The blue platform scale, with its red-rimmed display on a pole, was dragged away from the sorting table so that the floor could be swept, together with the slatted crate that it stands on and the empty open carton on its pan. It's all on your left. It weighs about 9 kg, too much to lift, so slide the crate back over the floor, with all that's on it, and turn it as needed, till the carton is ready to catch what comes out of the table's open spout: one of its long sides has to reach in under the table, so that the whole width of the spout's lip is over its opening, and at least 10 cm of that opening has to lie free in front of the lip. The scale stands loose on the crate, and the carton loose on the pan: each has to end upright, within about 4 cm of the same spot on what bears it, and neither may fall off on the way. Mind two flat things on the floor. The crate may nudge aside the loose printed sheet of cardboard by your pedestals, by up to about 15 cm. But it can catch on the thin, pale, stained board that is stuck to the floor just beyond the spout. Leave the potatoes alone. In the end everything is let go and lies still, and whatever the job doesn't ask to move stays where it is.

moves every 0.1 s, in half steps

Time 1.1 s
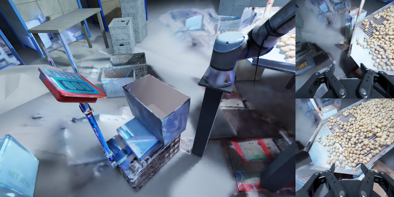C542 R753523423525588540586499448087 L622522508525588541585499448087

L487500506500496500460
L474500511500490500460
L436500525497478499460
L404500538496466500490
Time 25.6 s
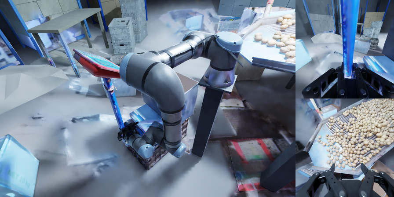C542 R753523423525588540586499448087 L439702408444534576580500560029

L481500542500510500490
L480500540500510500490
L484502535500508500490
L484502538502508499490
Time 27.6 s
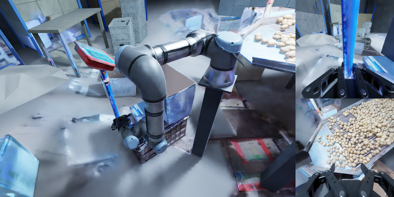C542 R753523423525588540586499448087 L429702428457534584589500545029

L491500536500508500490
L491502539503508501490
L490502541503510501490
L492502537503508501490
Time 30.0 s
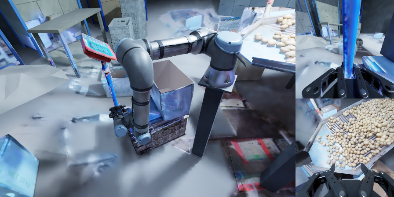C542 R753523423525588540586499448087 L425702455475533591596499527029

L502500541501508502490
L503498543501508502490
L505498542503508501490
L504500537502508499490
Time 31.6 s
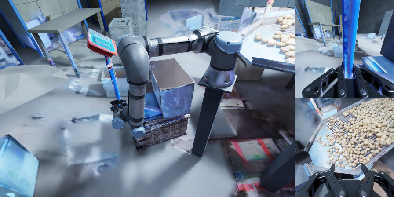C542 R753523423525588540586499448087 L428702472485531594599499516029

L521500546502510499490
L520500544501508497490
L517500536499508498490
L519500538500508500490
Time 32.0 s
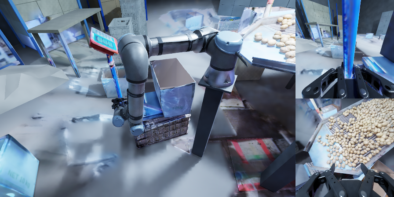C542 R753523423525588540586499448087 L430702476489531594599499512029

L521500539500508500490
L521500534500506500490
L523500538500506500490
L526500538502506499490
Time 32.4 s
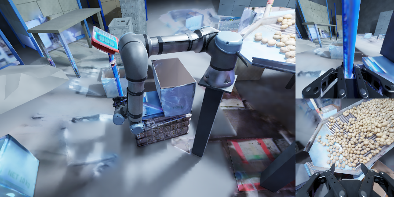C542 R753523423525588540586499448087 L432702480491531595600499510029

L523500533501506497490
L524500532501506497490
L528500539502508499490
L531502540502508499490
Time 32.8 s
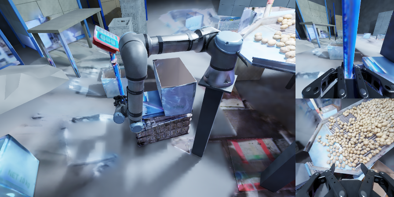C542 R753523423525588540586499448087 L434702484493531595600499508029

L529502536502506499490
L526502531500506500490
L526502527
L525502525499504498490
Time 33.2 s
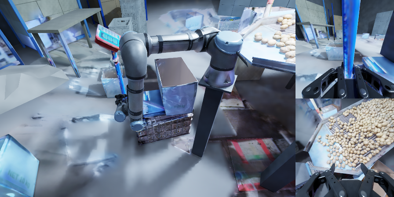C542 R753523423525588540586499448087 L436702487495531595600499505029

L520502521
L519502519501504497490
L518502517
L519500516
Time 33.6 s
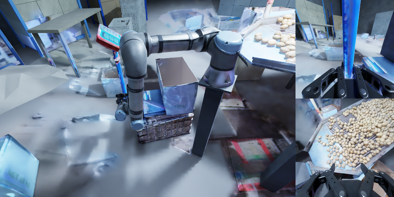C542 R753523423525588540586499448087 L438702489496530595600499504029

L518498515
L518500515500504500490
L517500513
L519498516
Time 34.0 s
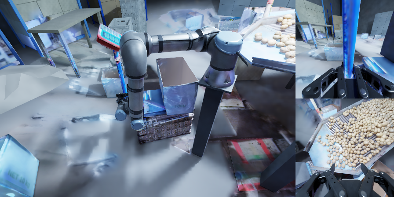C542 R753523423525588540586499448087 L439702490497530595600499504029

L519498516
L517498513
L513498511
L510498508
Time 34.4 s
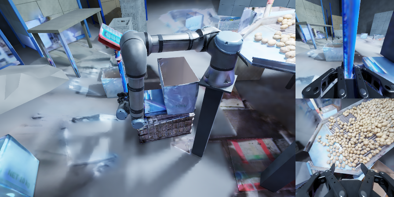C542 R753523423525588540586499448087 L440702491497530595600499503029

L510498508
L510498508501502497490
L510498508
L510498508
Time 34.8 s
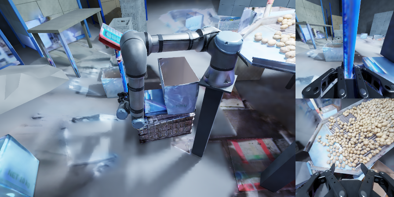C542 R753523423525588540586499448087 L441702492498530595600499503029

L510498508
L510500508
L510500508
L510500508500502500490
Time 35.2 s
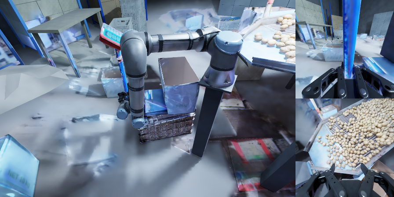C542 R753523423525588540586499448087 L442702493498530595600499502029

L507500507
L506500506
L506500506
L505502504
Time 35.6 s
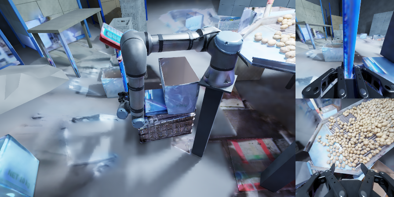C542 R753523423525588540586499448087 L442702493499530595600499502029

L505502504
L500500500
hold
L499500498
L500500496
L500498496
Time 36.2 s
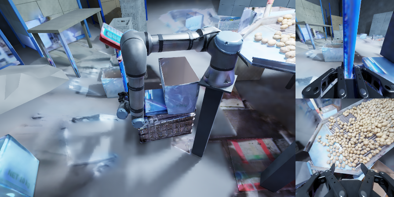C542 R753523423525588540586499448087 L442702493499530595600499502029

L500496493
L499496494
L497496495
L495496496
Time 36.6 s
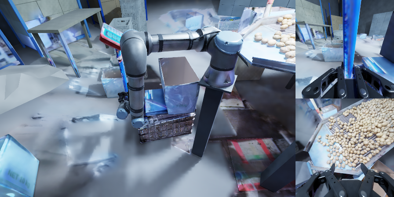C542 R753523423525588540586499448087 L442702493499530595600498501029

L494496499
L493496500
L493496500
L493496500
L493496500
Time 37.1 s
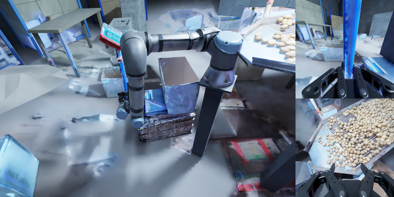C542 R753523423525588540586499448087 L442702493499530595600498501029

L493496500
L493496500
L493496500
L494496499
L494496499
L494496499
L500498500
L507502500500500504490
L515504502
L526506505499502503490
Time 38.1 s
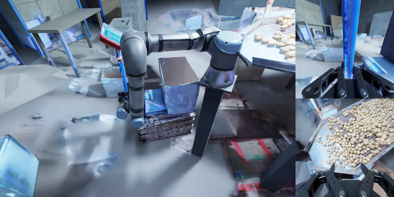C542 R753523423525588540586499448087 L442702493499530595600499501029

L537510508499502498490
L547514508
L540514508
L545514508
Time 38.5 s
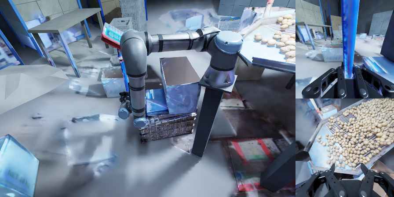C542 R753523423525588540586499448087 L445702493499530595600500501029

L547512508
L556512510499500494490
L563510511499500494490
L560508510
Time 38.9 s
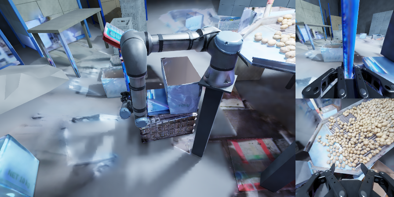C542 R753523423525588540586499448087 L448702494499530595600500501029

L571508513
L570506511
L560504510
L570504511
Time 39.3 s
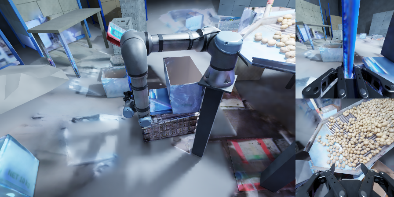C542 R753523423525588540586499448087 L452702495499530595600499502029

L570504511
L557502509
L565502510501500497490
L567502510
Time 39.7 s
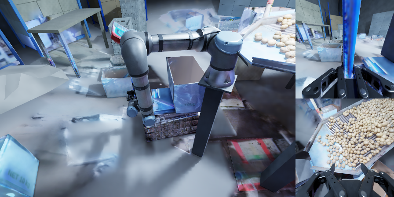C542 R753523423525588540586499448087 L458703496499530595600499502029

L555502509
L554502507
L556500508
L562500509
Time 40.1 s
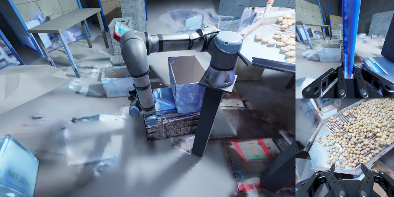C542 R753523423525588540586499448087 L463702496499530595600499502029

L567500510
L559500508
L551500506
L549500507
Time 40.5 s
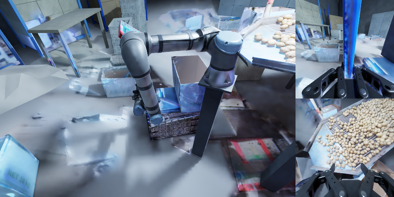C542 R753523423525588540586499448087 L470702498499530595600498502029

L549500507502498499490
L545500508
L547500508
L549502507
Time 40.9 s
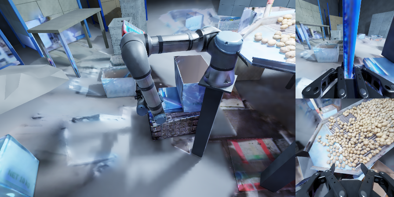C542 R753523423525588540586499448087 L475702498498530595600498502029

L546502507
L546502507
L549502507
L546502507
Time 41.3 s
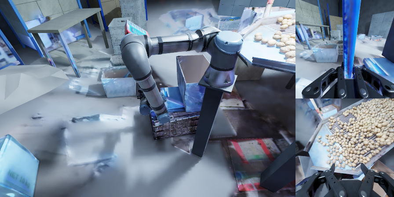C542 R753523423525588540586499448087 L479702499498529596600498503029

L549502507
L551502506
L546502507
L549502507
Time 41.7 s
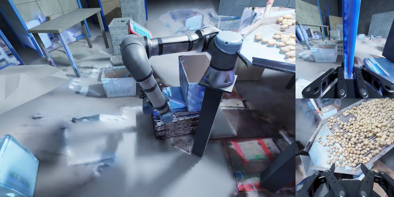C542 R753523423525588540586499448087 L484702500498529596600499503029

L549502507501502497490
L546500507
L549500507
L551500506
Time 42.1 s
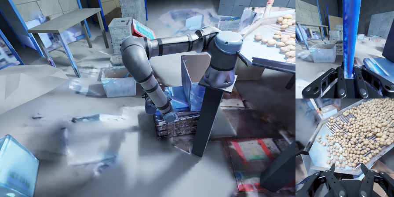C542 R753523423525588540586499448087 L489702501499529596600498502029

L546500507
L552500508
L557502509502502499490
L549502507
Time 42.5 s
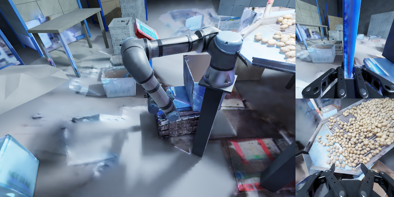C542 R753523423525588540586499448087 L494702501499529596600498502029

L549500507
L551500506
L546500507
L549500507501502497490
